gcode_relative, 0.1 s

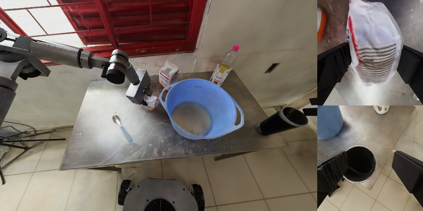R 548 -574 218, 41 39 -82, 64 -77 -5, 72. L 656 97 92, 18 -16 -97, -94 27 -22, 60. Base. Head 3 57. Camera 298 1 579, 54 5 -84, 5 -100 -2

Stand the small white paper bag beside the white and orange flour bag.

T2 G91 G1 X-0.2 Y-0.3 Z1.8 A0.0 B-0.2 C0.0 S19.0
